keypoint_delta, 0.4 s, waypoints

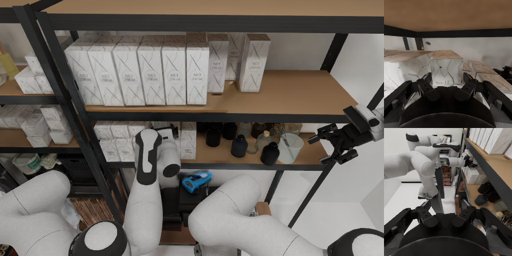R 425 548 502, -77 64 0, 1 1 100, 85. L -150 723 827, -22 16 96, 97 0 23, 85. Camera 869, 0 66 75, 100 0 0

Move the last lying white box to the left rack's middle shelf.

R500500500500500500500500500 L510501514478497506475496483
